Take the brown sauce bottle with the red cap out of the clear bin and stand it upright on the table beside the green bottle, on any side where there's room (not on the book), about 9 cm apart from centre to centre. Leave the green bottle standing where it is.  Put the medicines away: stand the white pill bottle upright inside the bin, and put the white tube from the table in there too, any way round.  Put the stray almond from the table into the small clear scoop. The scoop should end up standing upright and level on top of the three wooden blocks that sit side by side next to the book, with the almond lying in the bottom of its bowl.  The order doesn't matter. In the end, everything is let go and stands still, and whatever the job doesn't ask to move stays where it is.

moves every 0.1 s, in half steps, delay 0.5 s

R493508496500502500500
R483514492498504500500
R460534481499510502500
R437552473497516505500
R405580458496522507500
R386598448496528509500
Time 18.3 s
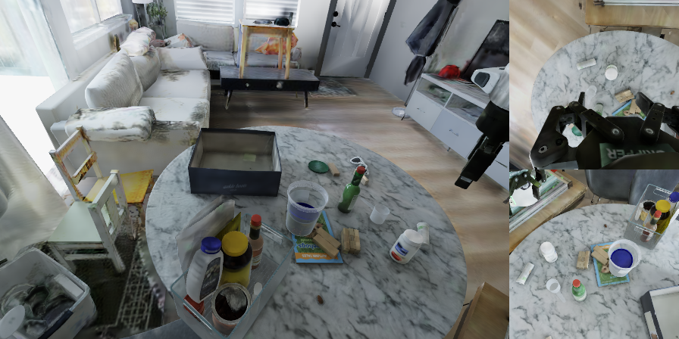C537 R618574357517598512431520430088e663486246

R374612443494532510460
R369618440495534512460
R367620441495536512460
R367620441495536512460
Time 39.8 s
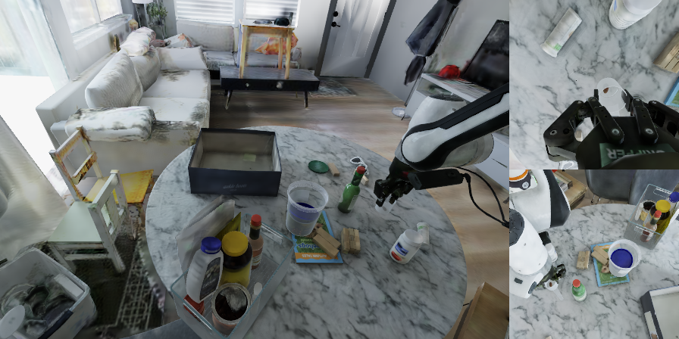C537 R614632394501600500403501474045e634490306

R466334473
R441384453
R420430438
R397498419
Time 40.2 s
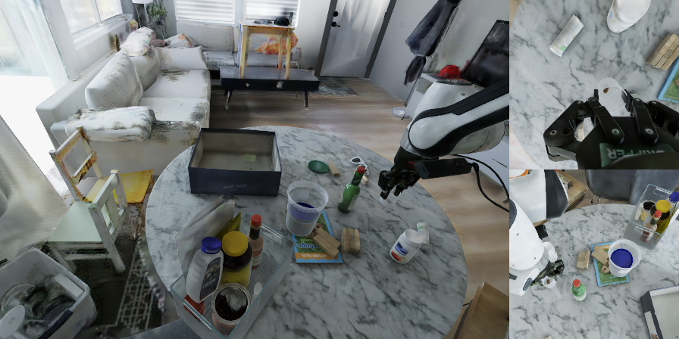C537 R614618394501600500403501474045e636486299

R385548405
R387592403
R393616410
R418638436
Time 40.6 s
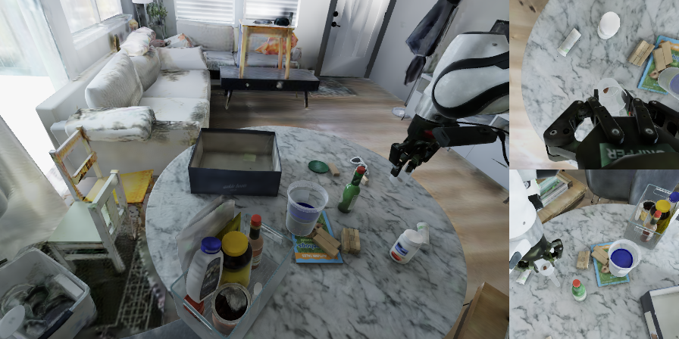C537 R607597389500600501403501475045e639482286

R443652461
R468648489
R483638506
R487610514
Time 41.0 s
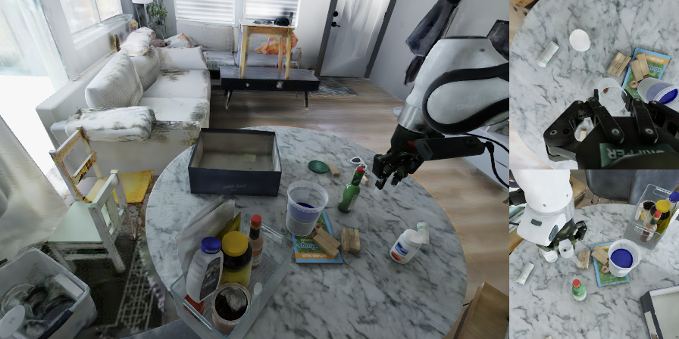C537 R591605374502600499403501474045e638482283

R487586516
R490560517
R490544517
R490528519
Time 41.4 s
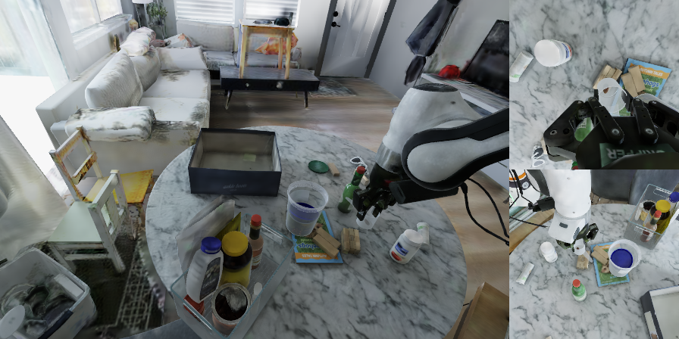C537 R585625367502600500403502474045e632484290

R488518519
R488512519
R488508519
R488508519
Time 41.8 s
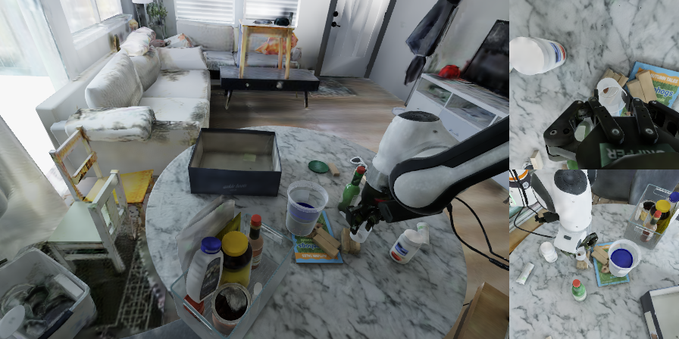C537 R585635367502600499403502474045e628487298

R488508517
R491508515503500503519
R494508510500500502519
R498506507500500502519
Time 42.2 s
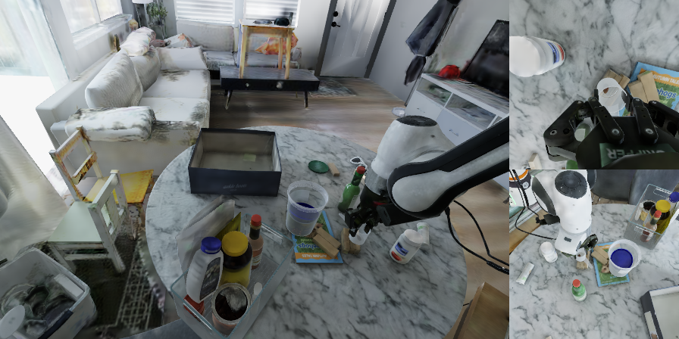C537 R585636367502600499403502474045e628488299

R499502504500500500513
hold
hold
hold
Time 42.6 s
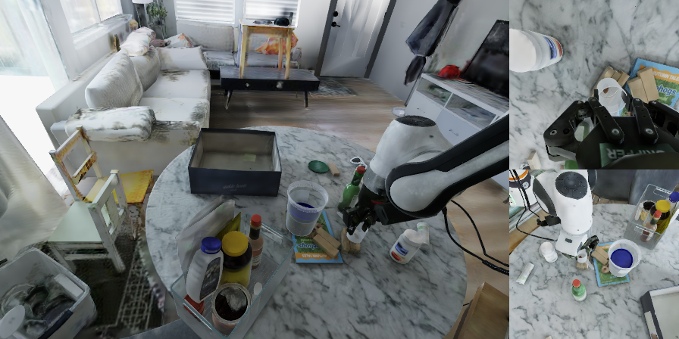C537 R583637369501600501403501474052e627488300

R501498496
R501498496
R501498496
R501498496
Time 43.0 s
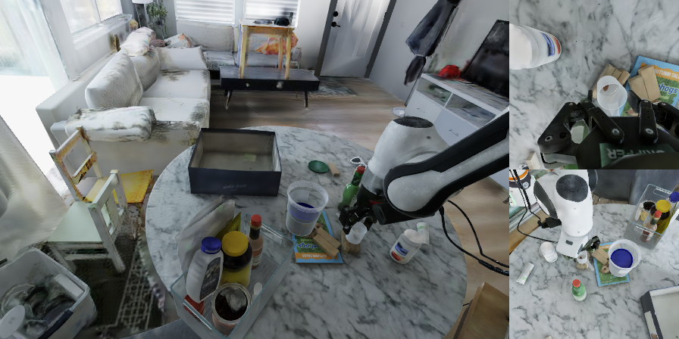C537 R583638370501600501403501474064e627489301

R501498496
R501498498
R503498497
R503498497
R503488497
R501476496
R501444496
R503412495
R489376490498492500500
R476348487498484500500
R438358476499462502480
R407378466497444503480
R368412451495424503483
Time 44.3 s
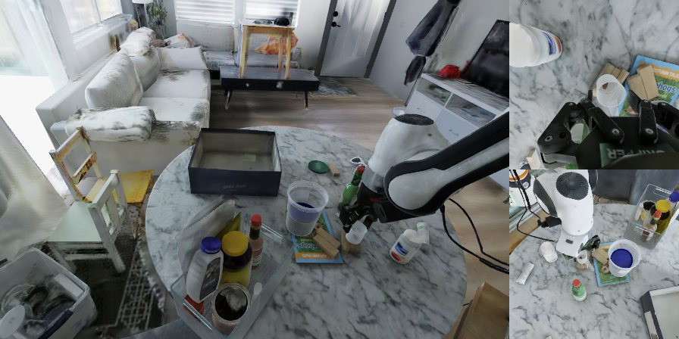C537 R583634370501600501403501474064e628487297

R342440445493412504493
R327456445492404502500
R322462448492400502500
R319466455492398500500
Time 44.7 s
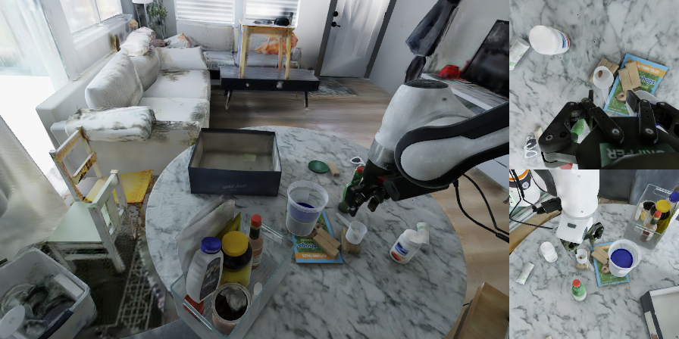C537 R578614369502600503408503461051e632483287

R318468459492396500500
R326470465491398498500
R332474470493402498500
R348480477495412497500
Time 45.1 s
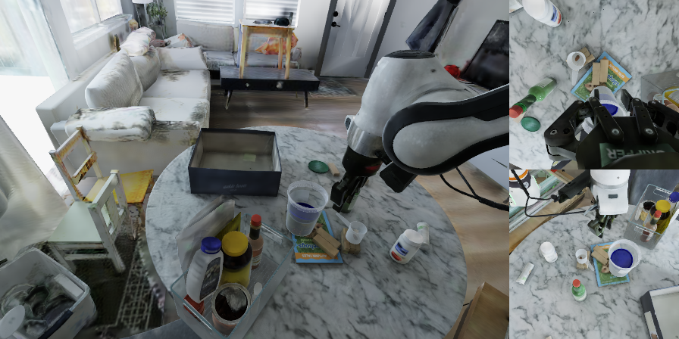C537 R556604360501600504434504425044e630483284

R361486479495422497500
R385502484495436497500
R402514488493446498500
R432526492493462498500
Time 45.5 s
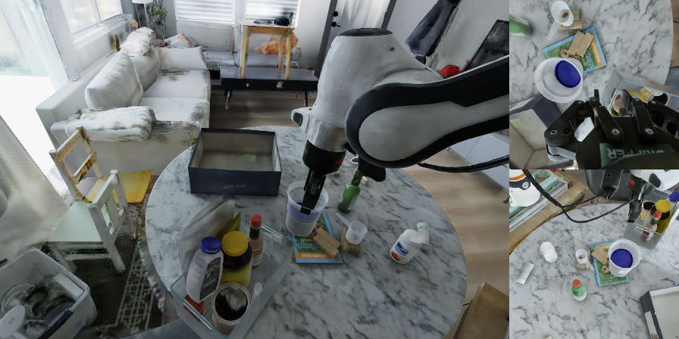C537 R531597353499600503479503402044e623485288

R454532497495474497500
R471526501496484499500
R480516501498490499500
R481506499498492500500
